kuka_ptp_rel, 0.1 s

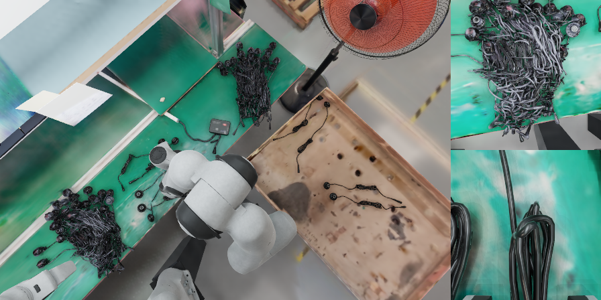R joints 0 27 13 -139 -18 164 -9, 458 -98 159, -2 1 -100, 99 -13 -2, 46. L joints 11 -37 18 -155 10 120 65, 307 397 453, 4 -3 -100, 0 -100 3, 78. Camera 226 -239 1246, 13 -10 -99, -59 -81 0

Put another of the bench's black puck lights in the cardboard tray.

R: PTP_REL {A1 0.16, A2 0.18, A3 -0.15, A4 0.02, A5 -0.08, A6 0.18, A7 0.10}
R: GRIP(47.6)
